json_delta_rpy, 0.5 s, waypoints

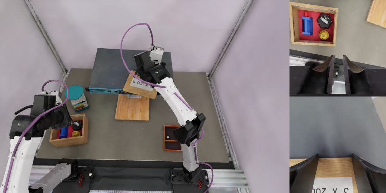R 454 -87 331, 83 -19 -52, -27 -96 -9, 70. L 184 295 272, 59 2 -81, 27 -95 17, 19. Camera -140 -46 964, 57 -1 -82, 2 -100 3

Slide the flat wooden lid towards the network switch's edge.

{"right": {"position": {"x": -18.6, "y": 4.9, "z": -9.3}, "rotation": {"roll": -1.7, "pitch": 2.6, "yaw": 0.0}}, "left": {"position": {"x": 0.0, "y": 0.0, "z": 0.2}, "grip": 0.21}}
